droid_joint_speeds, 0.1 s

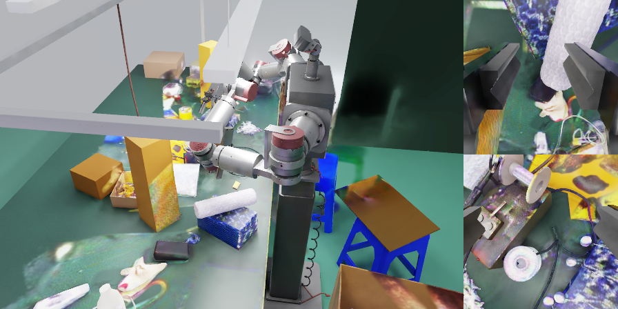R joints 139 -44 -93 -102 71 108 6, 440 -307 215, 38 41 -83, 59 -80 -12, 83. L joints 2 96 -33 -97 -89 135 19, 284 218 262, 14 24 -96, -68 73 8, 36. Camera 62 1369 1151, 11 -82 -56, -99 -14 0

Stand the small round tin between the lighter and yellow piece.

[0.22, -0.76, -0.29, 0.94, -0.63, -0.90, -0.26, 0.00, 0.00, 0.00, 0.00, 0.00, 0.00, 0.00, 0.00, 0.56]
